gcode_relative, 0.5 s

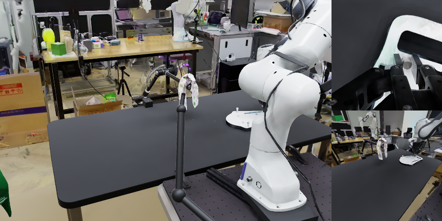R 504 -371 51, 2 -17 -99, -99 -13 0, 13. Camera -706 570 676, 87 -28 -40, -31 -95 0

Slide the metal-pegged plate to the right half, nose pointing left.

G91 G1 X26.0 Y-13.1 Z-0.1 A-0.1 B0.1 C5.5 S0.0
